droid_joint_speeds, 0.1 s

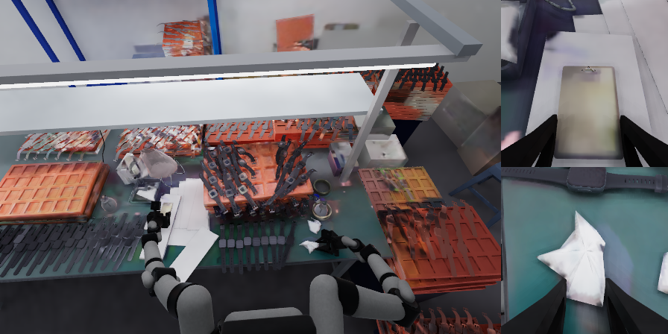R joints -2 71 -23 -86 26 -22 -60, 386 -303 12, 18 75 -64, 97 -23 0, 33. L joints -28 29 -3 -38 21 3 -30, 597 457 28, 82 -10 -56, -13 -99 -1, 53. Camera -47 31 1179, 63 -3 -78, -6 -100 -1

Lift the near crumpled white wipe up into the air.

[0.00, 0.00, 0.00, 0.00, 0.00, 0.00, 0.00, 0.70, 0.00, 0.00, 0.00, 0.00, 0.00, 0.00, 0.00, 0.46]
